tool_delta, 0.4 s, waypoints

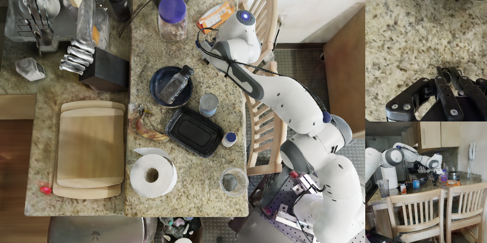R 98 1221 551, -31 95 -2, -69 -21 69, 19. Camera 1253, -1 98 22, 100 1 0

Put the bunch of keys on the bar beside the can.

R496502510500499499491
